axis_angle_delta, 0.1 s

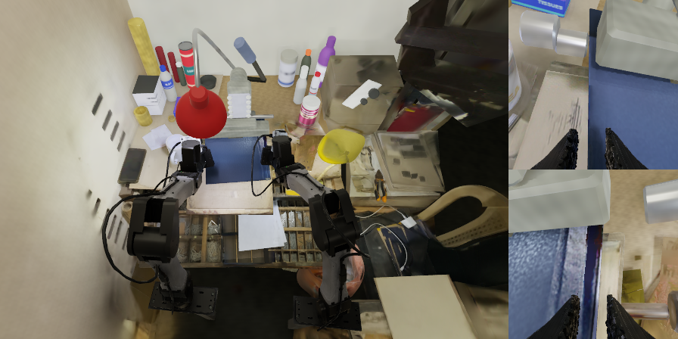R 540 -5 20, 78 30 -55, 20 -95 -23, 20. L 495 245 31, 85 4 -53, 18 -96 23, 21. Camera -92 11 854, 54 3 -84, 9 -100 2

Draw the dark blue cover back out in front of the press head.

right position: 0.0 0.0 -3.0; rotation: -0.45 0.89 -0.06 1.8; gripper: 2.0
left position: -0.6 -0.1 -4.0; rotation: -0.10 0.99 0.03 3.4; gripper: 2.0
